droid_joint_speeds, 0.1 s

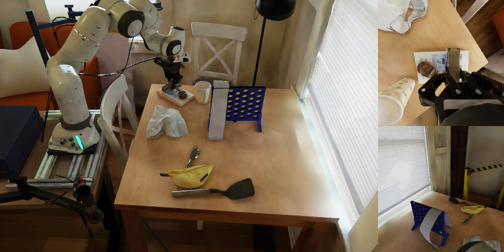R joints 27 41 22 -105 -15 136 12, 405 458 71, -13 -3 -99, -71 70 7, 32. Camera 457 -1002 1009, 2 76 -65, 100 -4 0

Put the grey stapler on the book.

[0.03, 0.05, -0.02, 0.03, -0.02, 0.02, 0.02, 0.86]
